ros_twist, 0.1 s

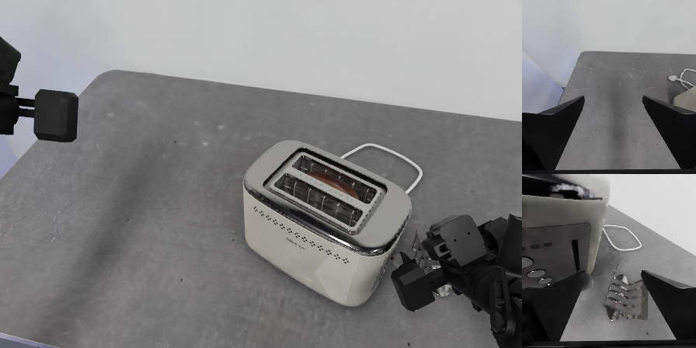R 362 -277 98, 77 30 -55, 51 -82 27, 84. L 352 317 282, 77 3 -64, 3 -100 -1, 86. Camera -31 -80 630, 68 13 -72, 19 -98 0

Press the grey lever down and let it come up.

right_twist: {linear: {x: 0.000, y: 0.001, z: -0.012}, angular: {x: 0.00, y: 0.00, z: 0.00}}
right_gripper: {position: 0.084}
left_twist: {linear: {x: 0.000, y: 0.000, z: 0.000}, angular: {x: 0.00, y: 0.00, z: 0.00}}
left_gripper: {position: 0.086}
